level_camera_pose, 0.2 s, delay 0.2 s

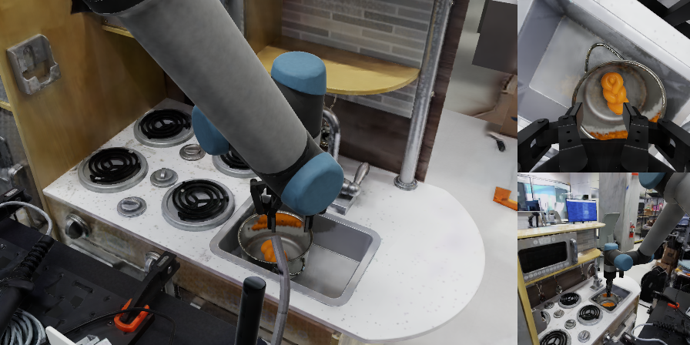R 52 667 684, -1 100 0, -100 -1 -2, 47. Camera 701, 0 63 77, 100 0 0
R513667421499600500400499498047

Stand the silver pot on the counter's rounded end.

R520661420500600499401500514046
